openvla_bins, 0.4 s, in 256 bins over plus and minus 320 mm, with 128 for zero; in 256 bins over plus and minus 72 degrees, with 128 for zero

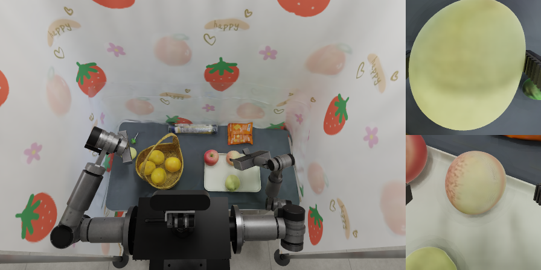R 192 116 1268, -29 -2 96, 92 -28 28, 91. L -421 104 1348, -21 28 94, -24 -94 23, 75. Camera 1296, 2 -46 -89

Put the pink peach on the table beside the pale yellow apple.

125 133 146 128 128 128 255 129 126 124 128 128 128 255
